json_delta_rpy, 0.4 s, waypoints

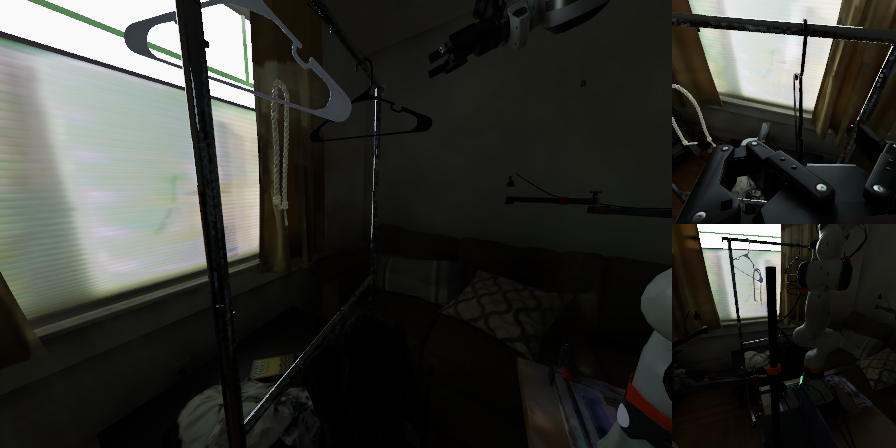R 452 -186 1127, 91 22 -35, 24 -97 2, 85. Camera 266 506 802, 59 -79 -18, -80 -60 0

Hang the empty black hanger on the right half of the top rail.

{"arm": {"position": {"x": 1.9, "y": -3.1, "z": 0.3}, "rotation": {"roll": 0.0, "pitch": 1.6, "yaw": -0.4}}}
